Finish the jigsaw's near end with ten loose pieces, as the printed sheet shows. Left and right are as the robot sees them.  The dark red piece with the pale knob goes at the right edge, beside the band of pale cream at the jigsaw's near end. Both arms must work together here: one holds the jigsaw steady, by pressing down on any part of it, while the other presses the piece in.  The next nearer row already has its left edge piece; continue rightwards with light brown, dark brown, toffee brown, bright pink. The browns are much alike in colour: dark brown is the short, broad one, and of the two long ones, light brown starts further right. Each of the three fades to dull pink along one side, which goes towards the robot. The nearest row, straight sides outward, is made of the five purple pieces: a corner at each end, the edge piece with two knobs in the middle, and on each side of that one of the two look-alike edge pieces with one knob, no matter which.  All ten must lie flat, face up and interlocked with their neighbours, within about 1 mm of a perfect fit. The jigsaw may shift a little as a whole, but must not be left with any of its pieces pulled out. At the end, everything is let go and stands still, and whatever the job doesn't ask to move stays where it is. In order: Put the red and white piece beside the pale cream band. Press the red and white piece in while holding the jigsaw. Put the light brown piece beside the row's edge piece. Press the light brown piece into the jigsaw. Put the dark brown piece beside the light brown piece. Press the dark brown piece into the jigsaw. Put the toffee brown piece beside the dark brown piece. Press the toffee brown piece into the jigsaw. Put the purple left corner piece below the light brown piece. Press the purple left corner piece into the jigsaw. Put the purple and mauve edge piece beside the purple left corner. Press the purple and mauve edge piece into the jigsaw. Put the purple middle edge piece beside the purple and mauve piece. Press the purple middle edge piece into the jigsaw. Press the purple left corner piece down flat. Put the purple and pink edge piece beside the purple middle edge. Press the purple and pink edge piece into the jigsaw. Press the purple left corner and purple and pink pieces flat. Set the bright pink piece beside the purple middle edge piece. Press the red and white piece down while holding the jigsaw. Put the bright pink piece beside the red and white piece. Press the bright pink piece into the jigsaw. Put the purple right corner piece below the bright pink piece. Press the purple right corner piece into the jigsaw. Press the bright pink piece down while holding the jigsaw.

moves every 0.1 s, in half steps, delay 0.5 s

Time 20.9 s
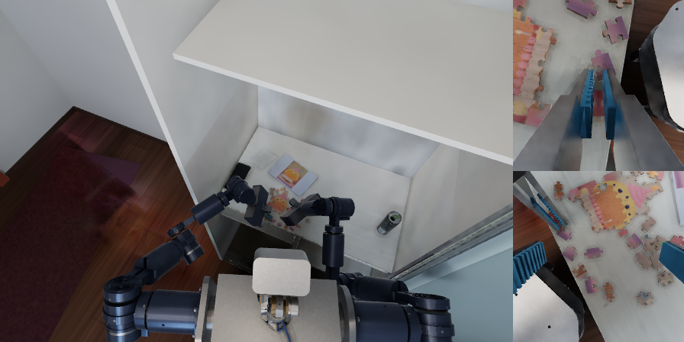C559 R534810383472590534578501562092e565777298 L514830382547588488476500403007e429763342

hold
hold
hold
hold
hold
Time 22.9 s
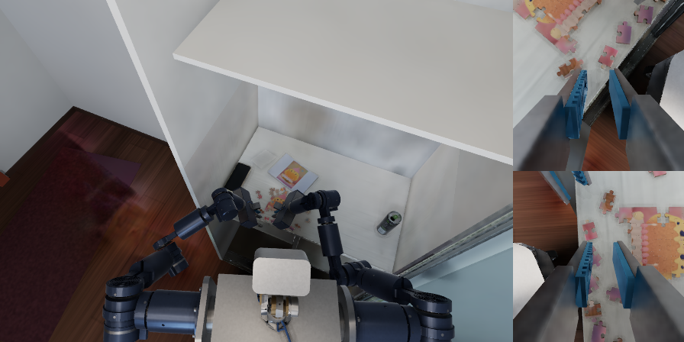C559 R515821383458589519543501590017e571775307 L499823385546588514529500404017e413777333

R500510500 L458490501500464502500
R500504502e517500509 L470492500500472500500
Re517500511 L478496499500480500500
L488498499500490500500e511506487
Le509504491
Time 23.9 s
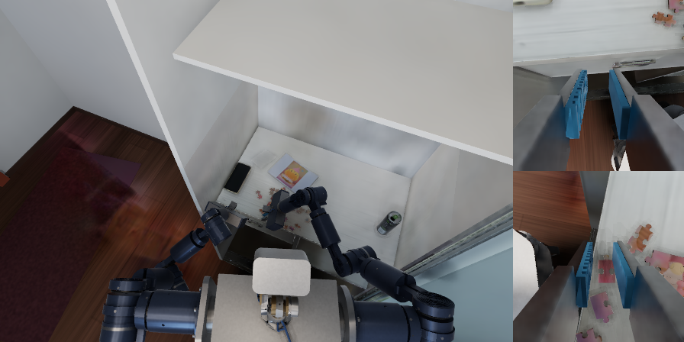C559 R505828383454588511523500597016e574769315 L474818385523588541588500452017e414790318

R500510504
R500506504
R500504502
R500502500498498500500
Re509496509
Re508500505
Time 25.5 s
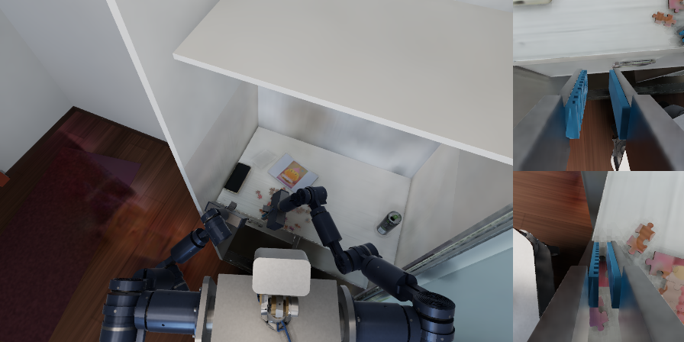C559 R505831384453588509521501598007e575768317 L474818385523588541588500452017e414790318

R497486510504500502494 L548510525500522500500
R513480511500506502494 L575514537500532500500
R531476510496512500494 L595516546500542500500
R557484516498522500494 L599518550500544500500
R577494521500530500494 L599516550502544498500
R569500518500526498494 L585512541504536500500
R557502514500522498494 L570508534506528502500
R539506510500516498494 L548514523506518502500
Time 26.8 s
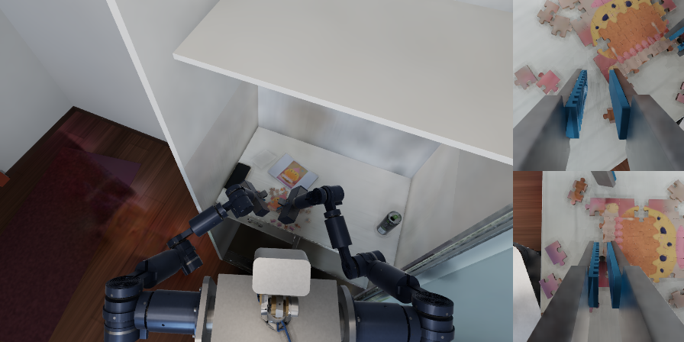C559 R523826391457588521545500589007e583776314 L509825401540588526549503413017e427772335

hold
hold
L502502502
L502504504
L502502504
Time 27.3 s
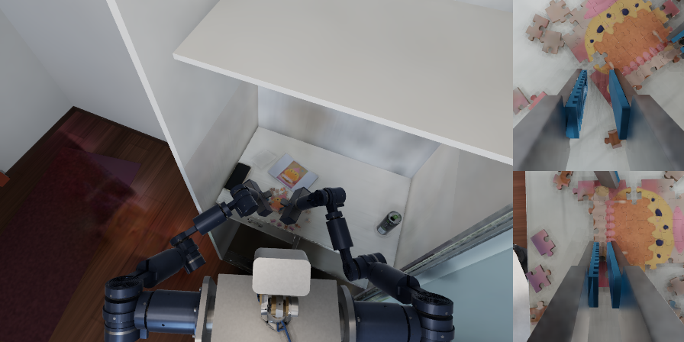C559 R525828391459588522548500588007e584777312 L512828403540588526545506411017e430770336

L502502502500502498500
L502502502
L502502500
hold
hold
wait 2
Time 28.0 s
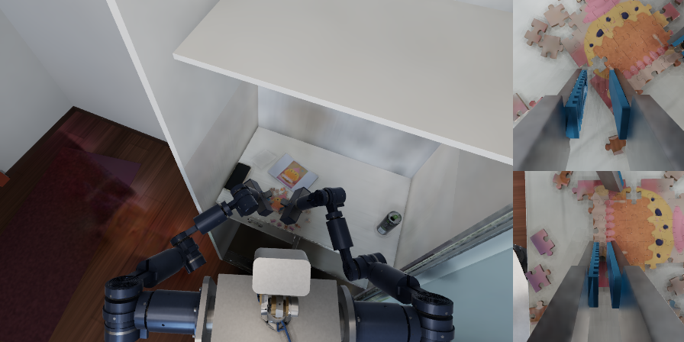C559 R525828391459588522548500588007e584777312 L513828403541587526544505411017e430770337

L500502500
L500506500
L500506498
L500504498
L498504500
L498504500
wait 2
L500504498
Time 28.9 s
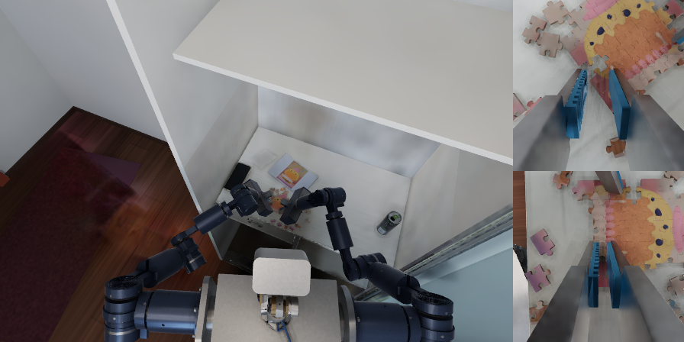C559 R525828391459588522548500588007e584777312 L513829403541587526544505411017e430770336

hold
hold
hold
hold
hold
hold
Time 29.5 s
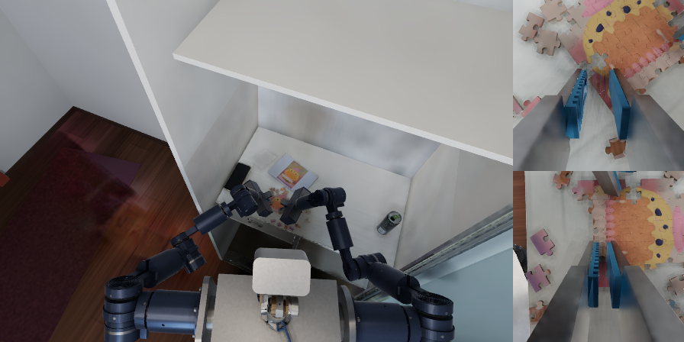C559 R525828391459588522548500588007e584777312 L513830403542587526544505411017e430771336

hold
hold
R500506500500498502494
R502510500498496502494
R502506498
R502502500
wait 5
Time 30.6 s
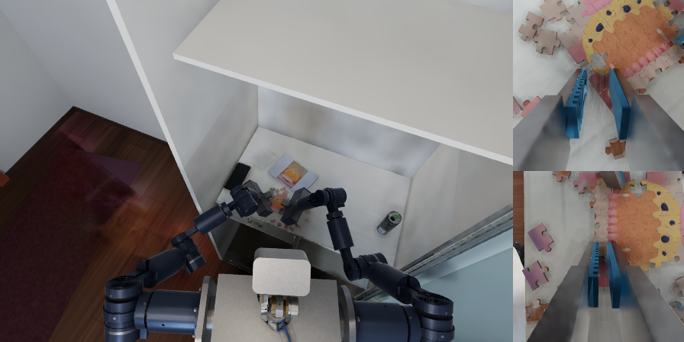C559 R526830391458588521547502588007e584777313 L513830403542587526544505411017e430771336

hold
hold
hold
L498502500
hold
hold
hold
R500500502502500502494
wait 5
R500500500500500500514
R498498500500500500509
hold
hold
hold
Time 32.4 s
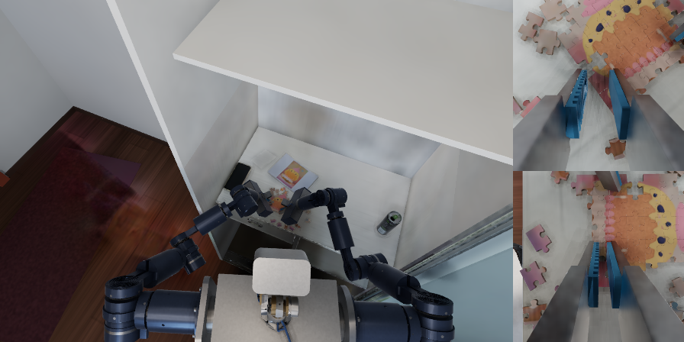C559 R526829391457588521547501588007e585778312 L513830403542587526545505411017e430771336

hold
R500496504
R498490506502500500500
R493492488496500504500
R490498471488500507500
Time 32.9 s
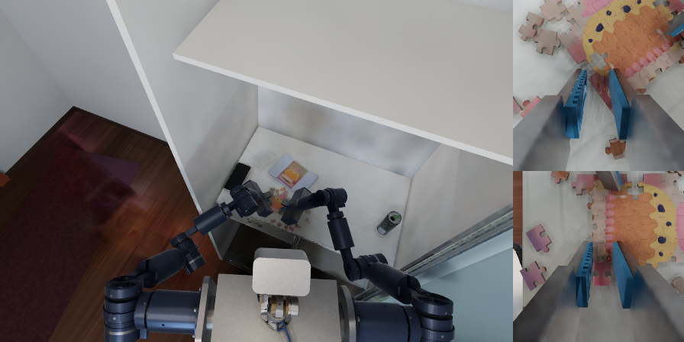C559 R526829391457588521547501588016e585778312 L513830403542587526544505411017e430771336

R495504482494500502500
R500506496
R500504498
hold
hold
hold
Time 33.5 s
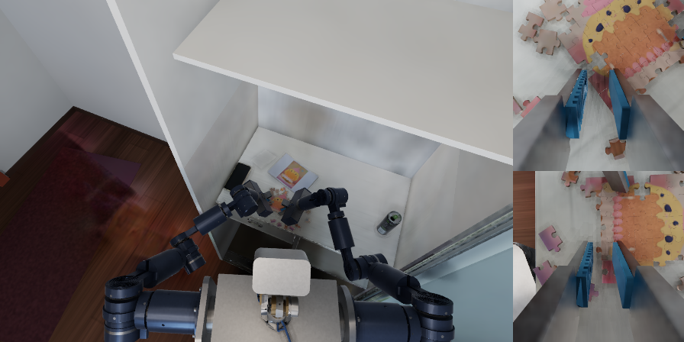C559 R525828389455587519547505588016e585778312 L513830403542587526544505411017e430771336

hold
R498500498498500500500
R498502496
L500502500
hold
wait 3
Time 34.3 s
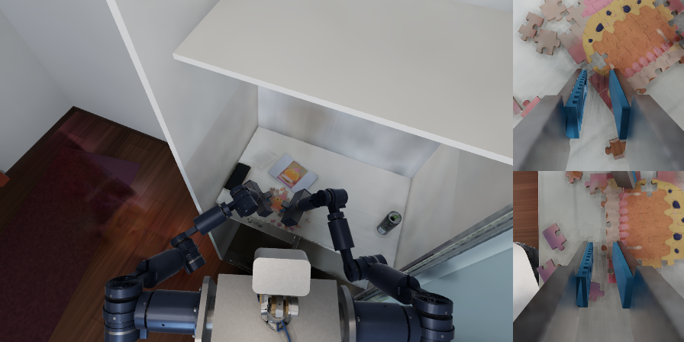C559 R525829388455587518547506588016e584778312 L513830403542587526544505411017e430771336

hold
R498502500
R500502500
R500504498
R500504498
R502504500
R500504500
R500504498
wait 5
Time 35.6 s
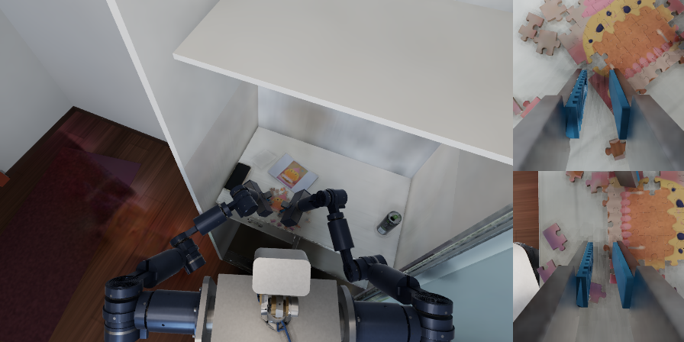C559 R525830388455587518547506588016e584778312 L513830403542587526544505411017e430771336

hold
R500502500
L500500500
hold
hold
R498494504
R499486510502500500500
R500470502
R501460492498500500500
R502476494
R500494500
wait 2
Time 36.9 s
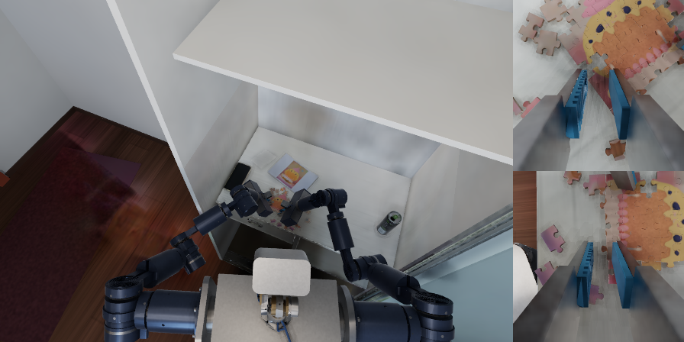C559 R525828389455587519547506588016e584778312 L513830403542587526544505411017e430771336

hold
R504494500502498500500e492502493
R518484497508496501500e472510476
R542484491510496501500e453516455
R569496482506502500500e445514447 L500500500
R582514469502506496500e451510449
R562518472498506496500e468506466
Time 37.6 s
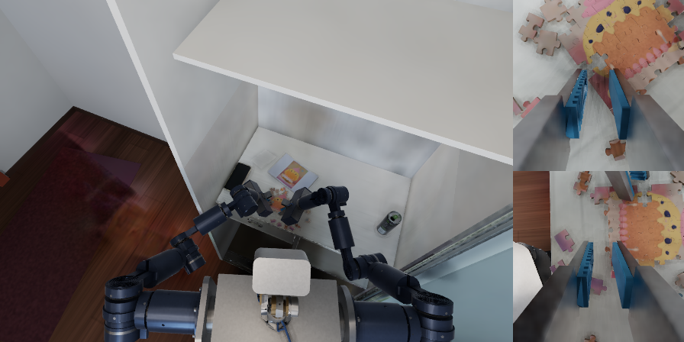C559 R525824388455587518546506588016e583777312 L513830403542587526544505411017e430771336

R525510486e487502487
R504504496
R500500500
hold
L500498500
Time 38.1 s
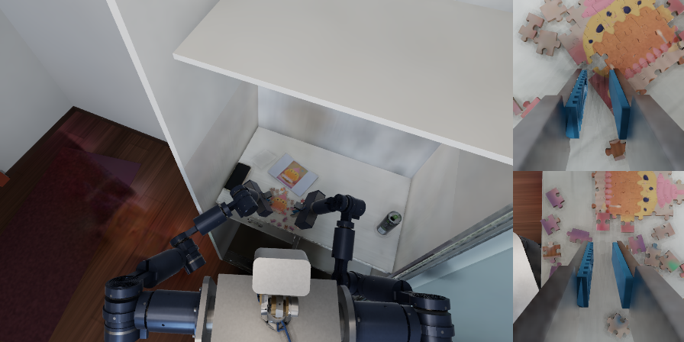C559 R540823384456587523546500589016e573780302 L513830403542587526544505411017e430771336

R500514500
R500530500
R502520500
R502504500e514508499
Re512508499
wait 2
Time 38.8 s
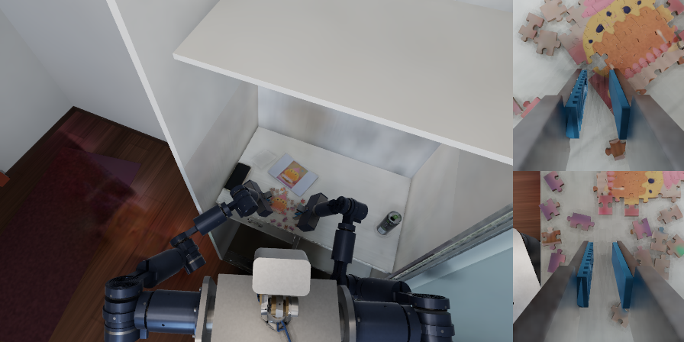C559 R541825382456587522547501588016e571781300 L513830403542587526544505411017e430771336

hold
R477500510
R453500517498500502500
R445500520496500504500
R445498522496500504500e504484528
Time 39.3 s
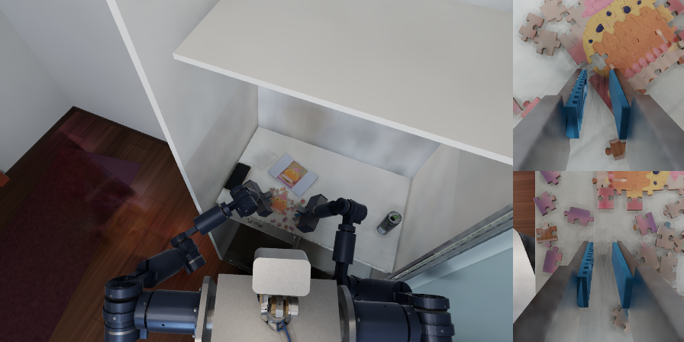C559 R541827382456587522547501588016e573781300 L513830403542587526544505411017e430771336

R445498522e510484529
R447498521498498502500
R471502510
R494504502 L500502500
Re516508503
Re514506503
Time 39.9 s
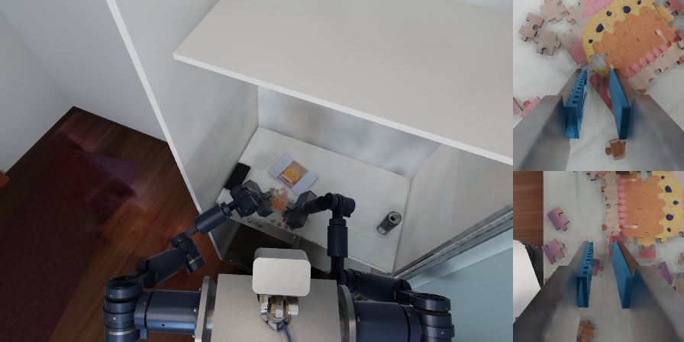C559 R528827387454586520547505588016e571777304 L513830403542587526544505411017e430771336

hold
hold
hold
hold
hold
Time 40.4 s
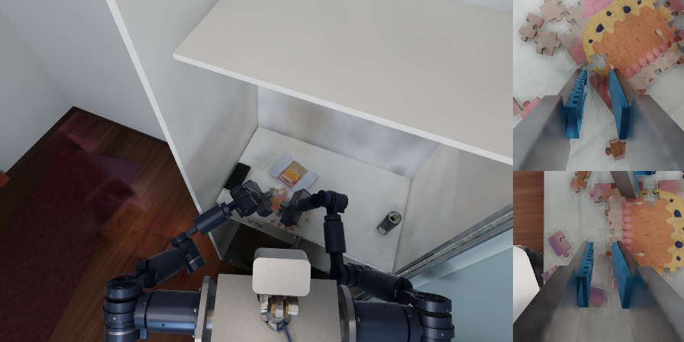C559 R523828388453586519546506588016e572776307 L513830403542587526544505411017e430771336

R504502500
R506504500498502498500
R504504502
hold
Re516506503
Re516506503
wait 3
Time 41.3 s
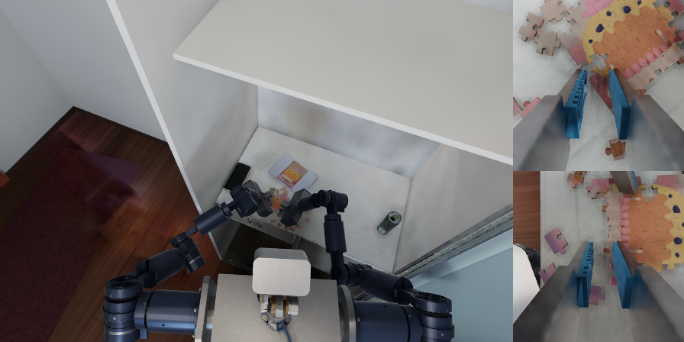C559 R524829389454587518547506588016e572776308 L513830403542587526544505411017e430771336

hold
hold
hold
hold
R500502500
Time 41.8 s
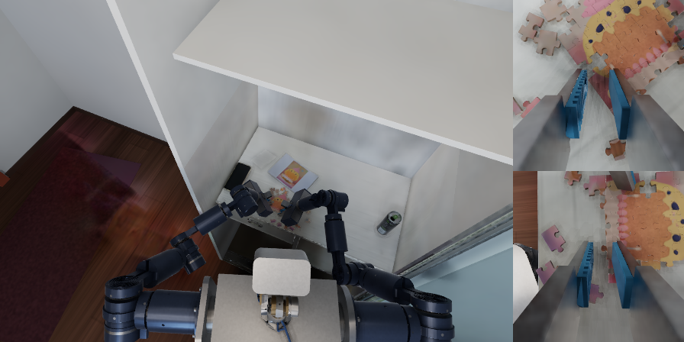C559 R525829389454587518547506588016e574776308 L513830403542587526544505411017e430771336

R500504498
R502504498
hold
R500504500
R500504500
R500504498
R500504498
hold
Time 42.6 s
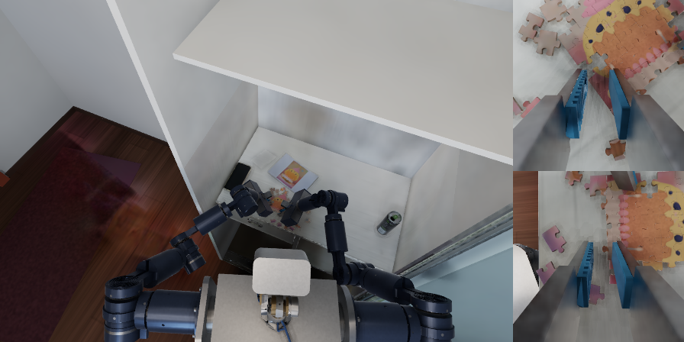C559 R524829389454587518547506588016e574776308 L513830403542587526544505411017e430771336

hold
hold
hold
hold
R500502500
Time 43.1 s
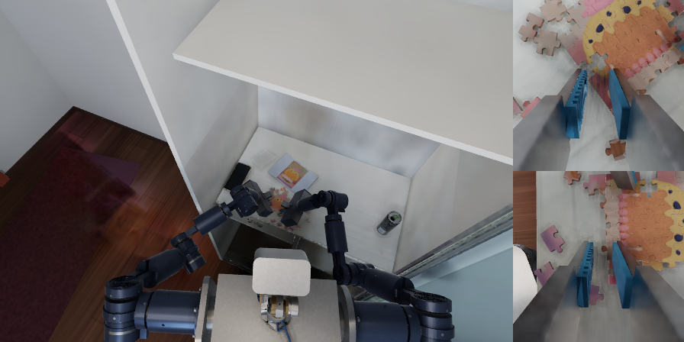C559 R524830389454587519547506588015e574777308 L513830403542587526544505411017e430771336

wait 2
R502500498
R502500496
hold
R500502498
R500502496
R502500496e516508501
Re516506503
hold
R500502500
hold
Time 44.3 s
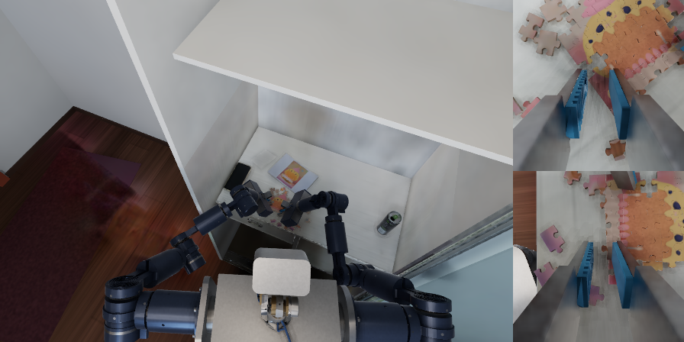C559 R524830389454586520547506588015e575777307 L513830403542587526544505411017e430771336

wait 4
R498494504
R499486510504500500500
R500470502502500500500
R501458492
R500474494
R500494498
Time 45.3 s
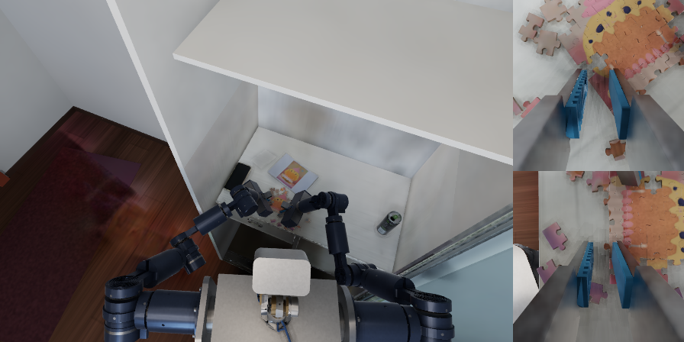C559 R525830388454587519547506588015e576778308 L513830403542587526544505411017e430771336

hold
hold
R508498497e498500498
R528494494502498500500e491506487
R553494487506498500500e482512473
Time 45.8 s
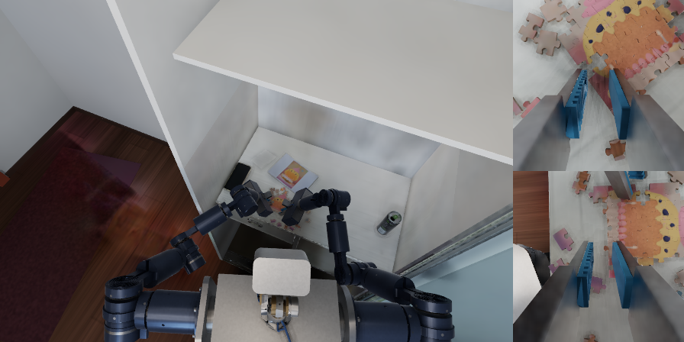C559 R525824388454587520547505588015e576777308 L513830403542587526544505411017e430771336

R573500477506502498500e480516463
R574504473504504496500e482514467
R551504481e489508479
R520502493e498502494
hold
hold
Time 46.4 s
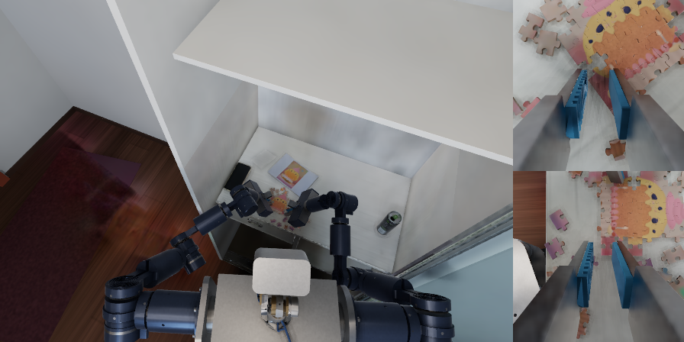C559 R534823386455586522546502589015e574779305 L513830403542587526544505411017e430771336

hold
hold
R498514500
R498530498
R500520498
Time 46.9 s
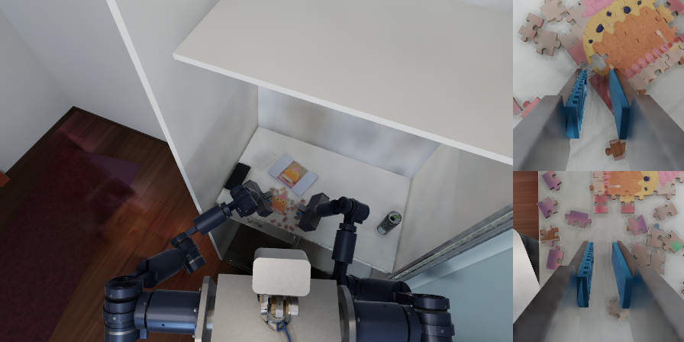C559 R542824383456587523548501588015e571781300 L513830403542587526544505411017e430771336

R500504500e512506501
Re512506503
hold
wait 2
R498498494502512498500 L502492504
R493496486502524498500 L506486506502500498500
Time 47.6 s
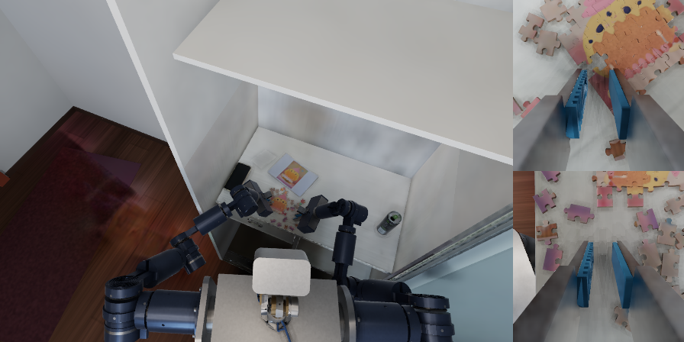C559 R542828382456587523548501588015e572782298 L513830403542587526544505411017e430771336

R491496483502530498500 L488480495498492496500
R491496483502532498500e497518452 L465474484494484496500
R493502484500522498500e518522471 L440480472494474498500
R497510486500510498500 L421484463496466498500
R502510494 L415484459498464498500
R500508498498498500500 L415484459498464500500
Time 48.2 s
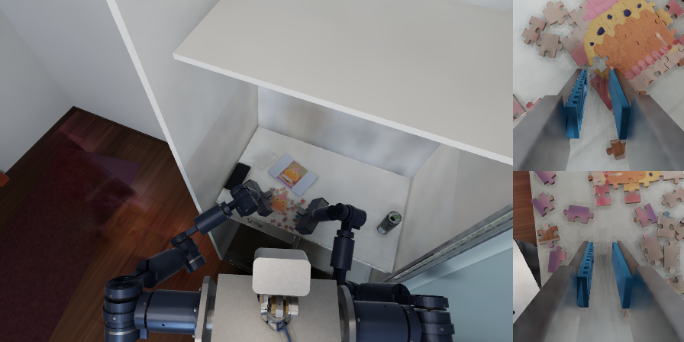C559 R542827381460587529558500581015e570783294 L513828403542587526545505411017e429771336

Re529510512 L417486457498466502500
Re531512510 L421480459500466500500
L438482468500472500500
L450490475498480502500
L465492480498486500500
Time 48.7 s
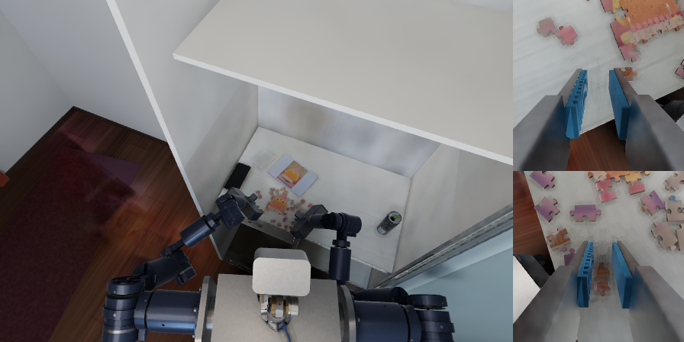C559 R540828378466587534569499572015e570786287 L495822395536587534569500428017e419782327

L473494486500488498500
Re516506505 L486498493500494500500e507508484
Re516506505 Le509504491
hold
hold
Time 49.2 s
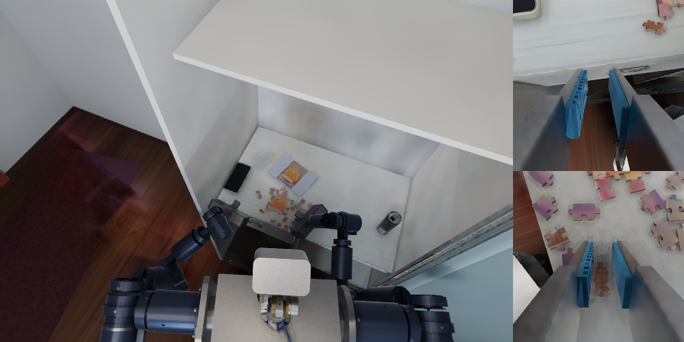C559 R540828378466588534569499572015e574787288 L477818386525588541585500448017e414789318

hold
hold
R500502498
R502504496498498500500
R502504494498496500500
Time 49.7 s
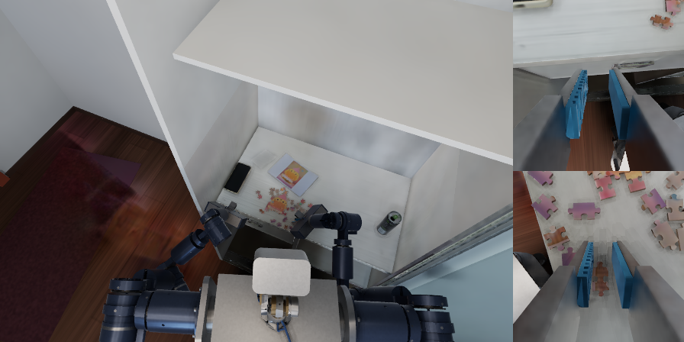C559 R540828378466588534569499573015e575788289 L475817385524588542587500451017e415791316

R502504496
R502504498
R500502498500498500500e514504503
Re512504505
hold
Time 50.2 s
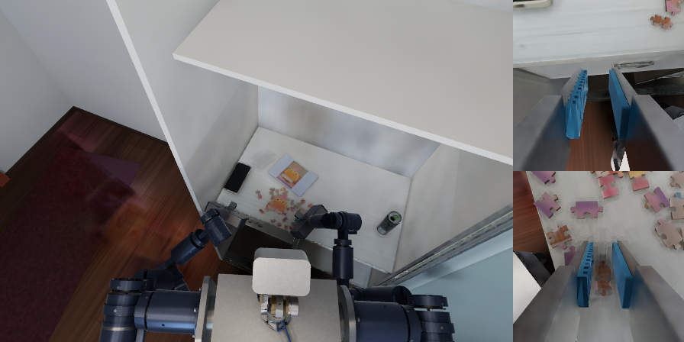C559 R540829377465588533568499573015e576788289 L475817385524588542587500451017e415791316

hold
hold
R502504500498498500500
R504510500
R502506500498498500500
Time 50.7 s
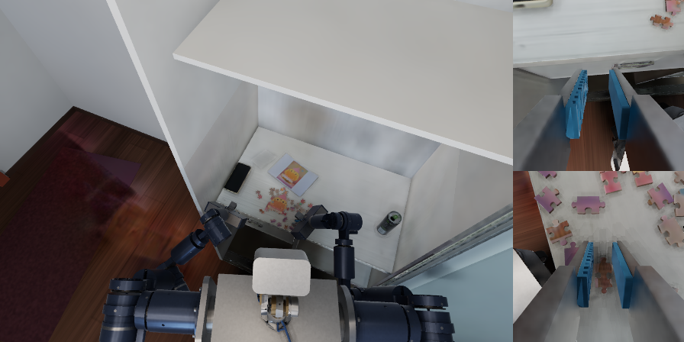C559 R541829377465588532567500574015e578789289 L475817385524588542587500451017e415791316

R500502500
hold
hold
hold
hold
R502500500
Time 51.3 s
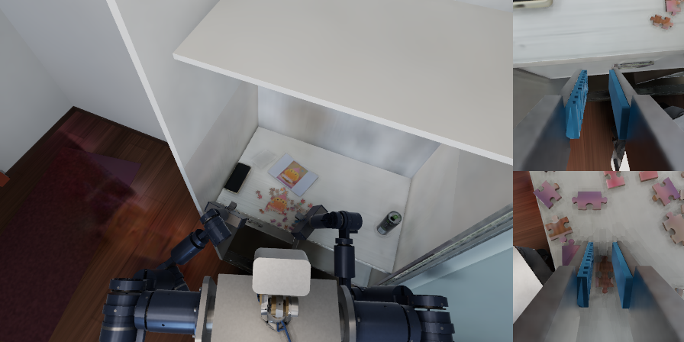C559 R541830376464588530566501575015e578789290 L475817385524588542587500451017e415791316

R502500500502500500500
hold
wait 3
R500500500500500500485
R500500500500500500485
R500500500500500500494
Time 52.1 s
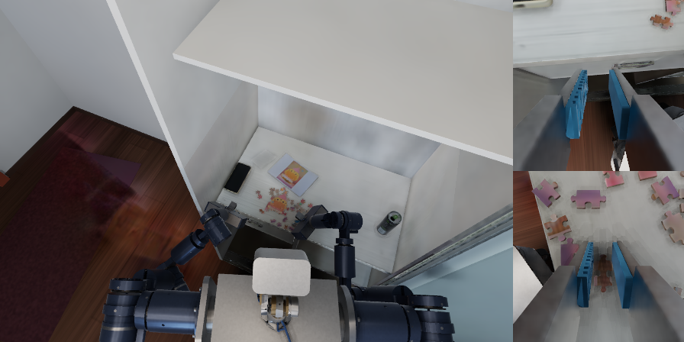C559 R541831376464588531566501575015e579789290 L475817385524588542587500451017e415791316

R500500500500500500494
R500500500500500500494
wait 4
R500494506502500502494
R499486510
R483478515502496500494
R467474520500492500494
R442480534500488500494
R423488543500484500494
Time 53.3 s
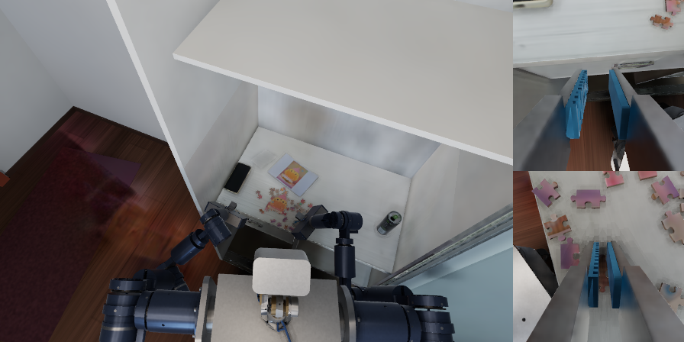C559 R541830376464588531566501575007e578789290 L475817385524588542587500451017e415791316

R417494545498484500494
R417496547500484498494
R428500537500488498494e493454555
R444500528500492500494e501462544
R463506522502494500494
